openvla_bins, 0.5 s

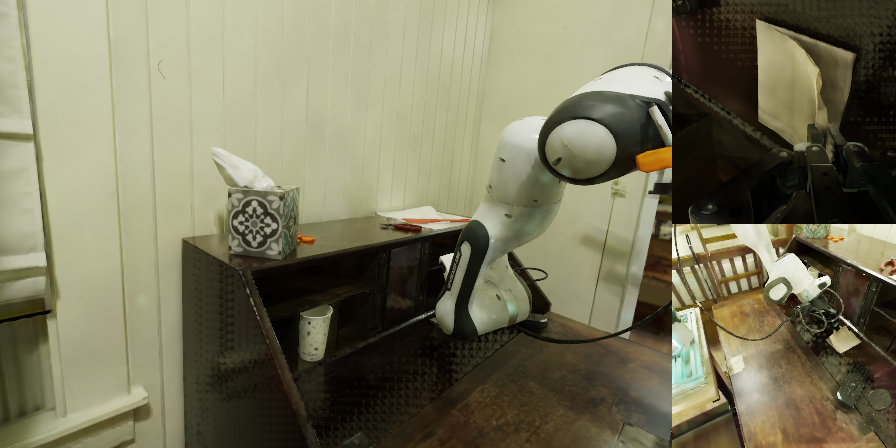R 310 257 984, 4 62 78, -51 69 -52, 9. Camera 467, 6 -98 -20

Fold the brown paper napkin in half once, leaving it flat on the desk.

126 137 127 126 128 125 1
